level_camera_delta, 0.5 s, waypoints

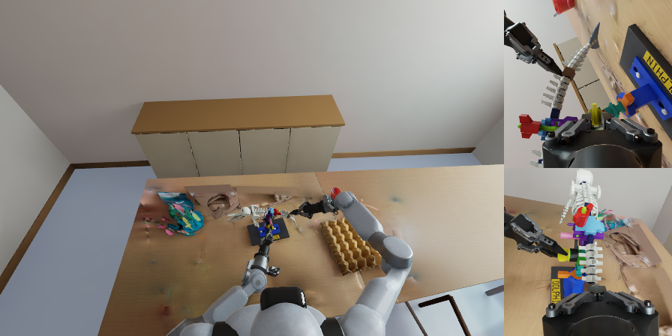R 178 1131 658, -89 46 6, -4 -21 98, 0. L 73 1154 590, 27 19 94, -40 91 -7, 15. Camera 1290, -2 75 66, 100 2 0

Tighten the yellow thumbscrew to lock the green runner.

R534479499500500500500 L485491454500500501501
